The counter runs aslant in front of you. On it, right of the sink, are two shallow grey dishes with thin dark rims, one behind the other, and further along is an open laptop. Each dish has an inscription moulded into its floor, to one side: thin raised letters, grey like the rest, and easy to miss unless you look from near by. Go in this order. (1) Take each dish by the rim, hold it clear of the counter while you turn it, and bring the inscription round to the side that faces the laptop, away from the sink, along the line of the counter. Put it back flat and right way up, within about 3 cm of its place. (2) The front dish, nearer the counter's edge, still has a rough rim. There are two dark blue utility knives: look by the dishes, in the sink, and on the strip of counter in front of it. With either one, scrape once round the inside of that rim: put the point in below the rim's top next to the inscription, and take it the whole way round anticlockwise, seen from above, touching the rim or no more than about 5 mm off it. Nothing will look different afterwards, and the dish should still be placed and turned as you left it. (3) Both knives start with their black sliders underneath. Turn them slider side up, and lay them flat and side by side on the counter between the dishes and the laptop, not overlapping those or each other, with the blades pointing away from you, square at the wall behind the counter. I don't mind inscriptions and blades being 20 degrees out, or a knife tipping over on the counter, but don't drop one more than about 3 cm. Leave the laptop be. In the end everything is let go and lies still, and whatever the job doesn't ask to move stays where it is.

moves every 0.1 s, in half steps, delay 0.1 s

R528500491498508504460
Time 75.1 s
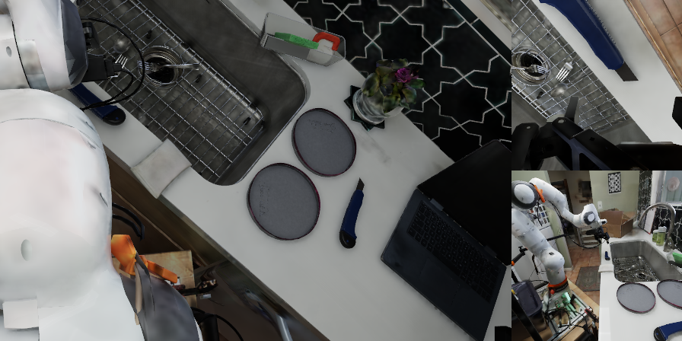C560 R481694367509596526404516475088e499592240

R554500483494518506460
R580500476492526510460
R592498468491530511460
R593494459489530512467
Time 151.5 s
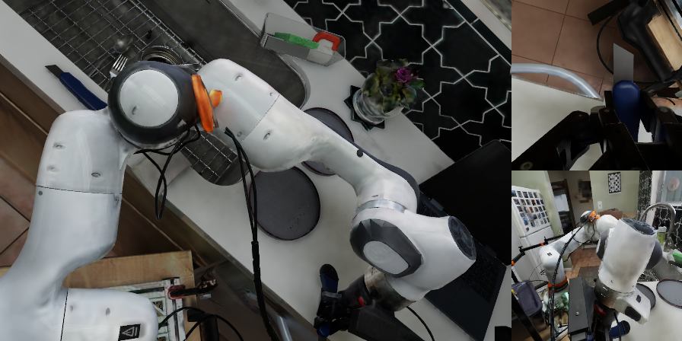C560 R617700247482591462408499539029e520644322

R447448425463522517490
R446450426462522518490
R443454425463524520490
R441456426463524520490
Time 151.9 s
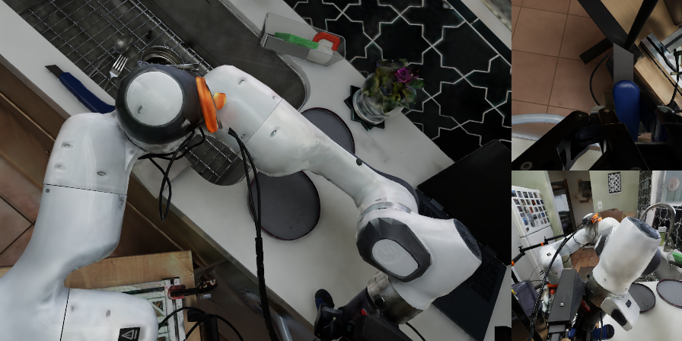C560 R610694235471581450413498548029e523649322

R446468433465522519490
R450478440465522519490
R462508461469516518490e519556507
R474530479472512516490e512548507
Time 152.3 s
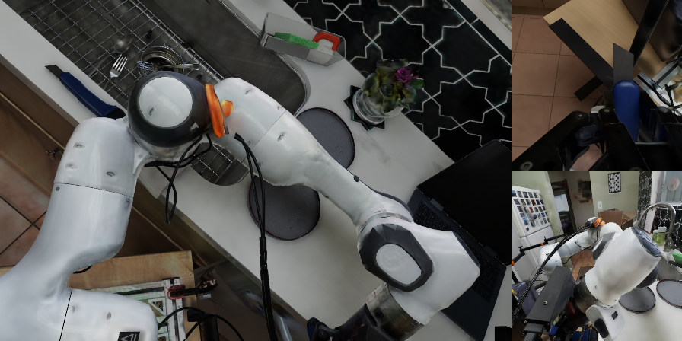C560 R603690225459570442418499557029e527654323

R484534494479508512490
R493530500484504508490
R498524501486502504490
R500520500488502503490e499512503
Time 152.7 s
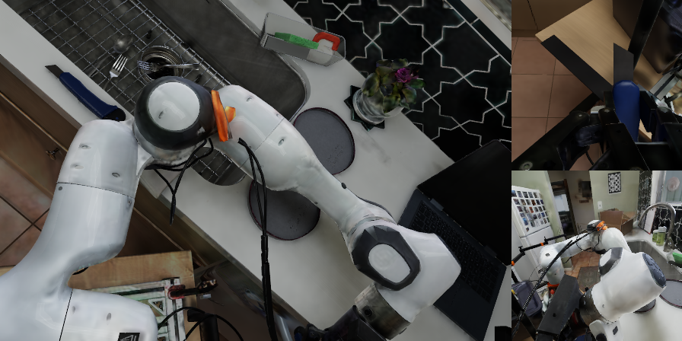C560 R602697225453564438419498559029e528657323

R499518498489502502490e498506501
R499516498491502501490
R500516500494502502490
R500516500
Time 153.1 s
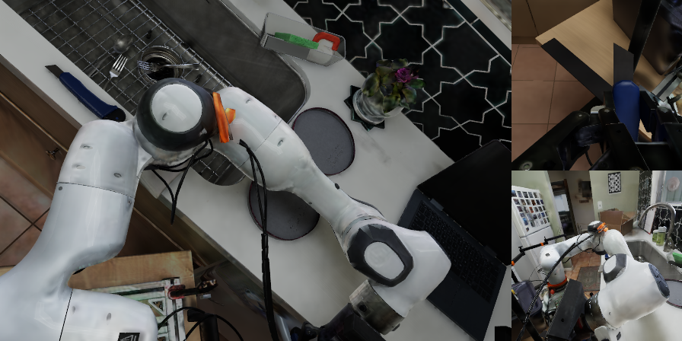C560 R602700226452561436419499559029e528659323

R500516500494502502490
R498510497
R499506496e500494500
R498500494e499494498
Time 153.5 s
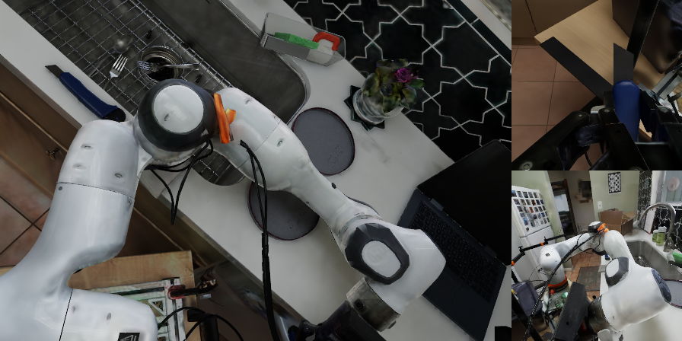C560 R602702226452559435419499559029e528659323

R498500494
R497500495
R497500495
R497500495
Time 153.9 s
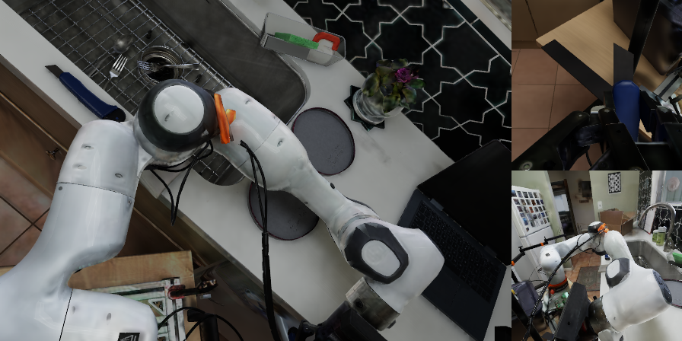C560 R603701226452558435420500559029e528659323

R498502497
hold
hold
hold
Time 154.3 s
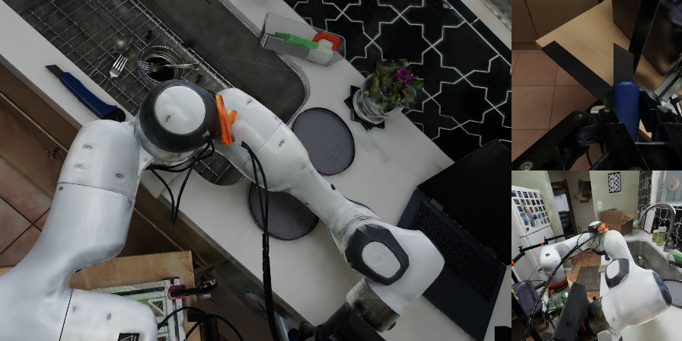C560 R602702225451558435420500560029e529659323

hold
hold
hold
hold
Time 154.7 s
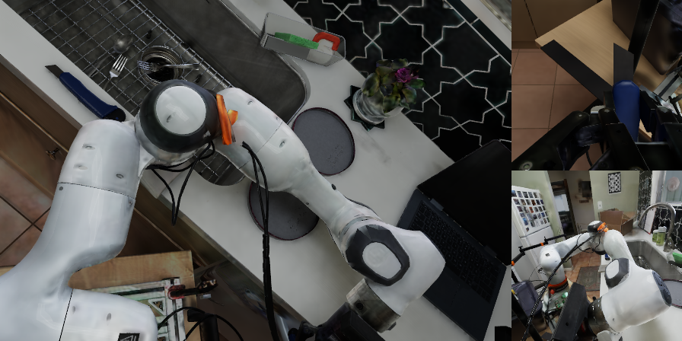C560 R602702226451559435420500560029e529658323

hold
R512492518502498499490
R526486535
R538472554505500497490
R543460565507500496490
R542452570509504496490
R544452574511504495490
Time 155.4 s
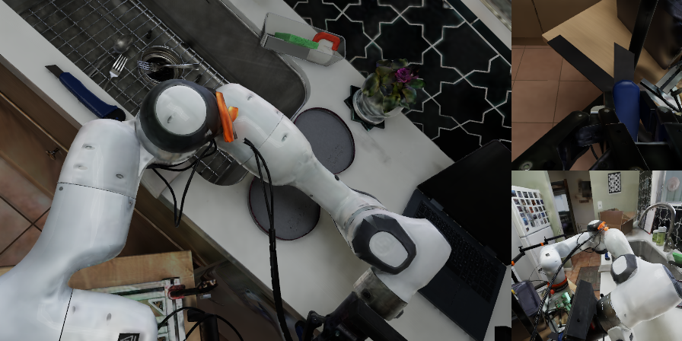C560 R608698232454560434418501558029e529656322

R551460579513504494490
R554466584514504496490
R556476588516504494490
R557486589516504494490
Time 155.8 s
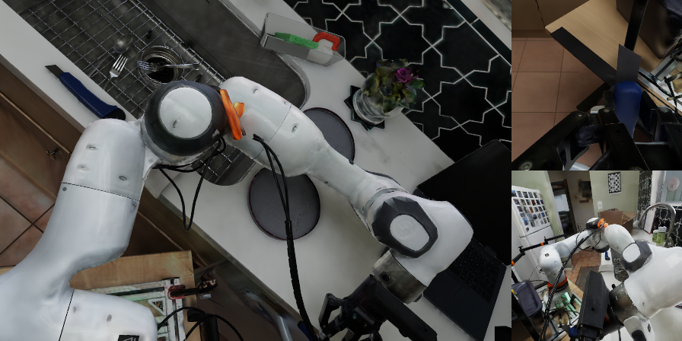C560 R614693240456563437419502558029e532652320

R557496589521504491490
R556508590526502488490
R556516595532502483490
R558520601537502480490
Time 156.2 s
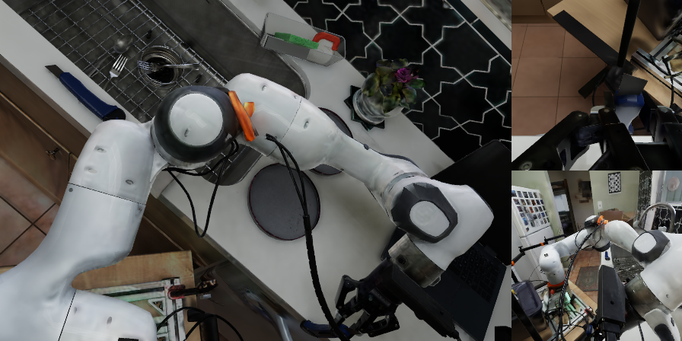C560 R622691249460571441419503559029e534648318

R561520609542502477490
R564518614547500476490
R566516613545500477490
R567514611540498478490
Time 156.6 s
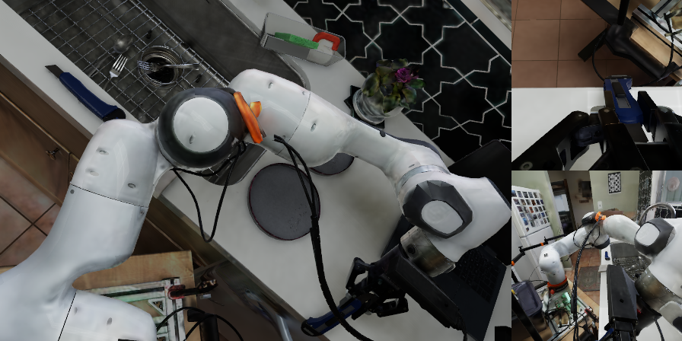C560 R630693260469584456420502560029e535643315

R569514610537498480490
R569516610533498481490
R568518609529496486490
R567520604524496489490
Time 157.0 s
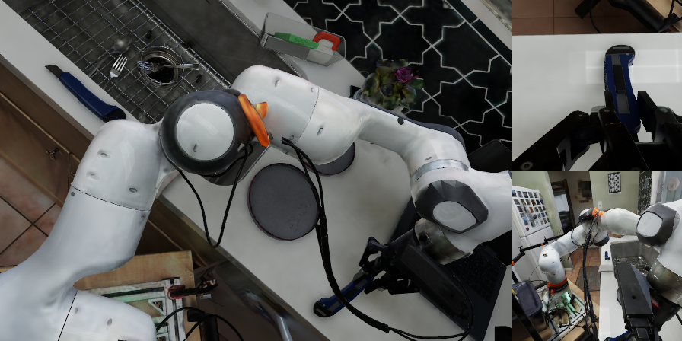C560 R639692273479593470421502561028e536639313

R566522603522496490490
R568522601521496491490
R565524601521494491490
R565526601521494491490
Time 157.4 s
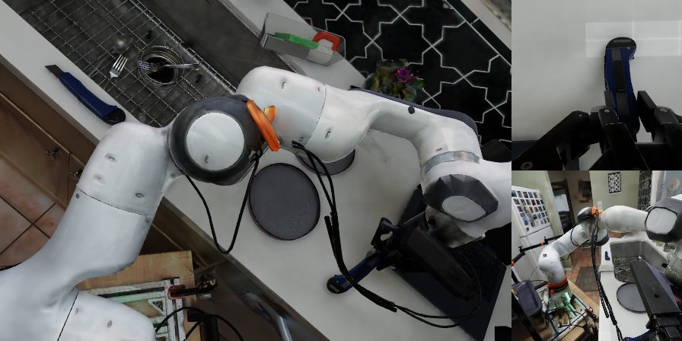C560 R648692285486597478421503562028e539638310

R562532600518494495490
R561538599517494496490
R558552594513494498490
R556562590512494499490
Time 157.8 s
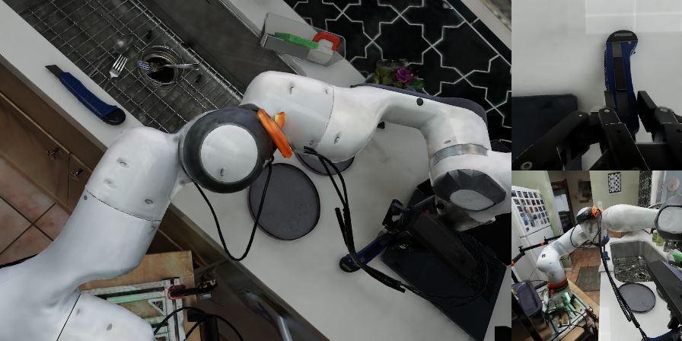C560 R656692296492599486421503562028e543638307

R552578588507492503490
R547586582505492504490
R535584563502492506490
R530588552499494506490
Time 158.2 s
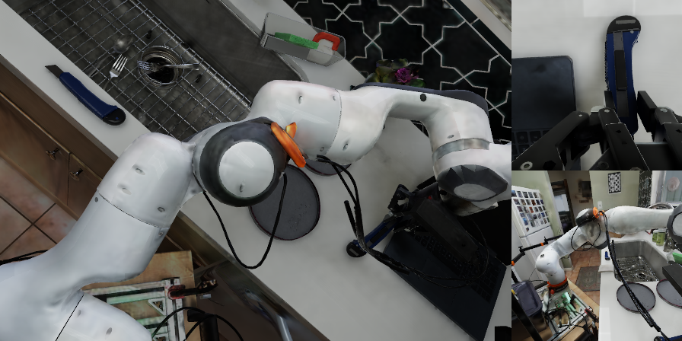C560 R663695306494599490421501562028e548640304

R528590546497494507490
R526590543496494508490
R521590539496492508490
R516590530496492508490
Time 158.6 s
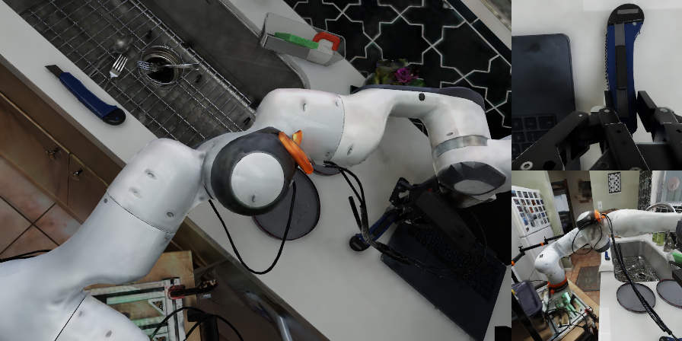C560 R667698311495599490422502562028e552642303

R509590525497492509490
R506590523497492509490
R503592519497492509490
R502588518497492509490
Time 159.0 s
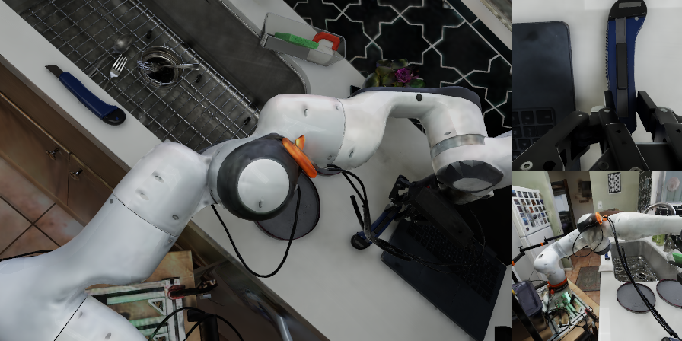C560 R668701312495599490421502562028e554644302

R501588516498494508490
R500588514498494508490
R499586513498494508490
R498582511497492509490
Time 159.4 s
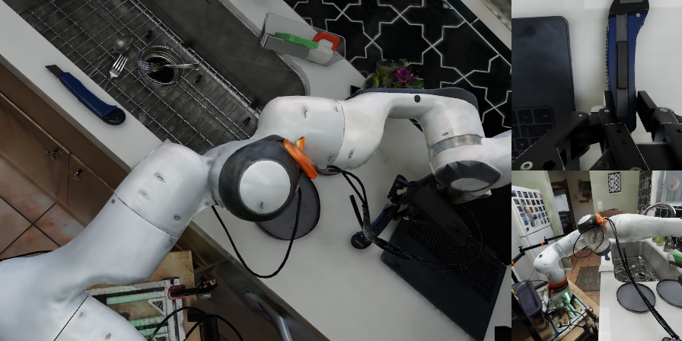C560 R669702313495599490422502562028e555645302

R495580511497492509490
R495578511497492509490
R495578511497492509490
R495578511497492509490
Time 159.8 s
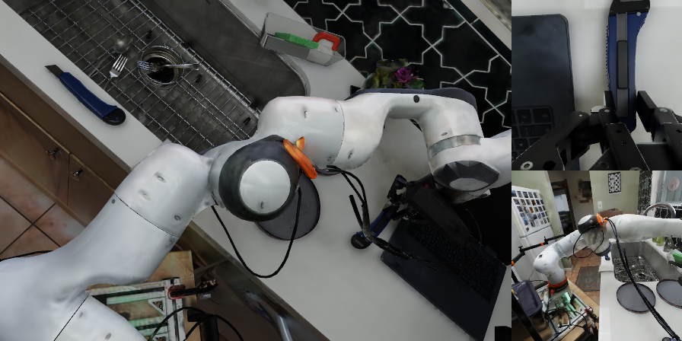C560 R669703314495599490421502562028e555646302

R494572506497494509490
R494558499496494508490
R496538493496496505490
R496514493
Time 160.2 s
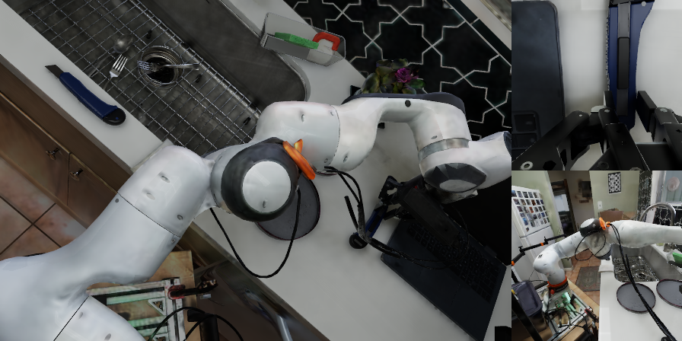C560 R669712315492599489420500560020e556650302

R497504492499498503480
R498506489498500501490
R498504489
R496504491
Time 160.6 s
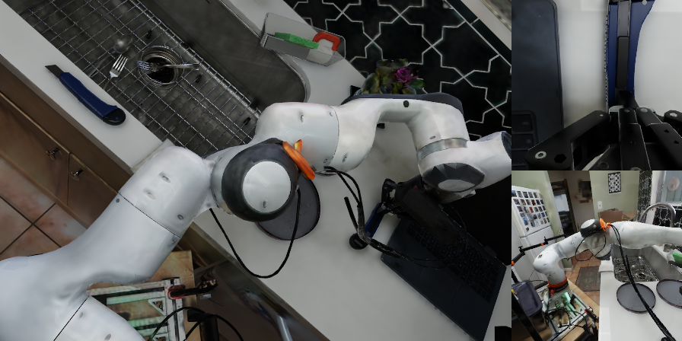C560 R669712316492599489419500559000e557650302

R496504491
R496494491
R496482491
R496472491498500501540
R496460491498500501540
R489446495498500501540
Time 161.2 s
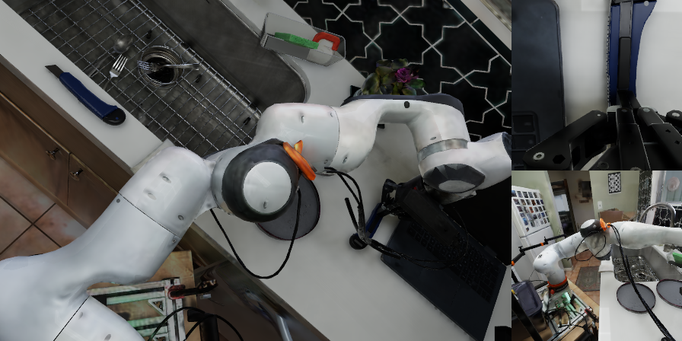C560 R669712315492599489419500559013e557650302

R483436499498500501531
R475428502498500501522
R468422507499502503513
R470434506
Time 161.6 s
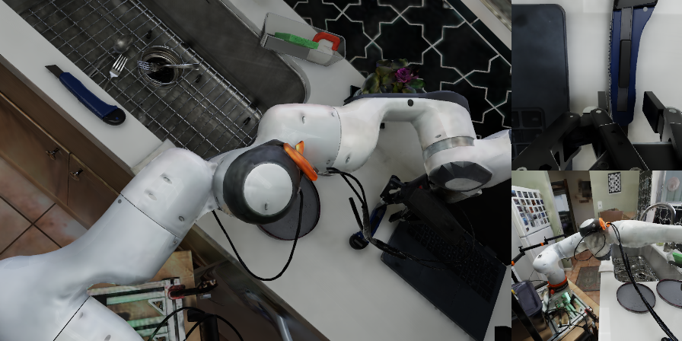C560 R669707315492599489419501559044e557649301

R473446503
R478458500
R480466499
R483472499
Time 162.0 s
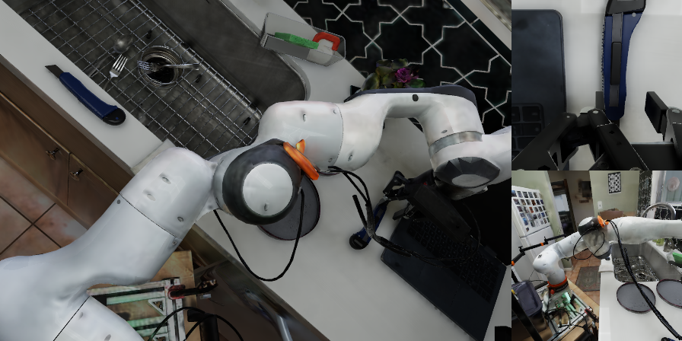C560 R667702315491599489419500559044e557647300

R487480502
R491490501
R494500499
R498506497
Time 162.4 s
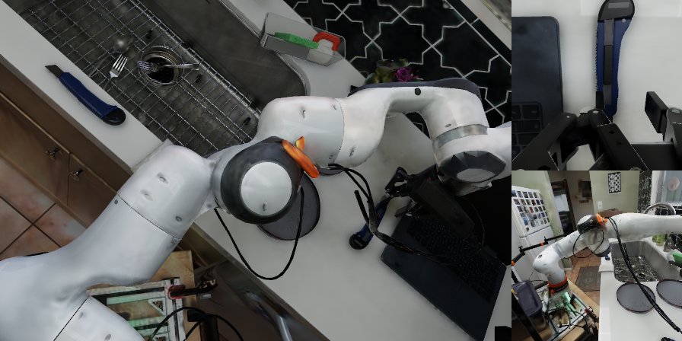C560 R666699315491599488420500559044e556646301

R501506497
R502504499
R503504501
R502502503
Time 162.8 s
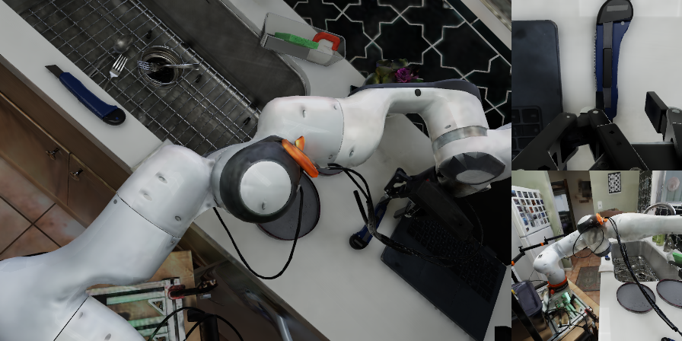C560 R665700315491599488420499560044e555645301

R502502503
R504502502
R503502501
R504502499
R504502499
R504502499
R504502499
R504502499
R504502499
R504502499
R503502501
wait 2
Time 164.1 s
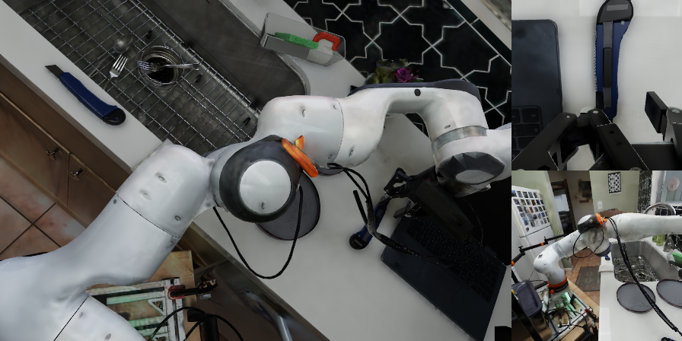C560 R665700315491599489420500560044e555645300

Re495474489
Re497448473
R498498504e498426453
R494484509508500502500e501414437
R494474509510500501500e507412423
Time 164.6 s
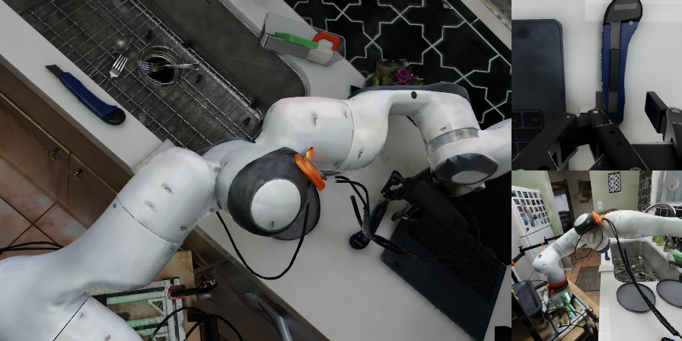C560 R666703314491599485419502559044e556639296

R496474505509500499500e509420417
R495486503e514436413
Re520456415
R500512500e528476416
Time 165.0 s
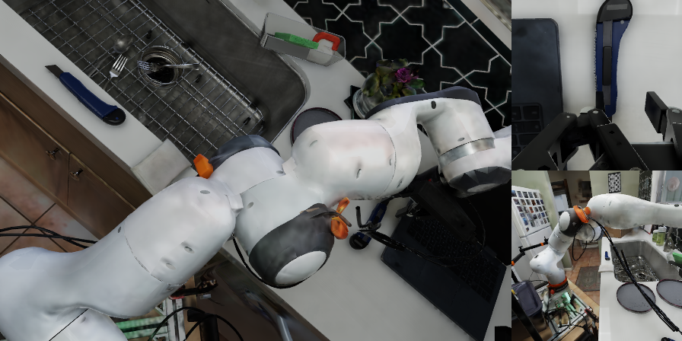C560 R665698315491599490420498559044e558629285

R505516497
R512510492
R514502488
R511492491
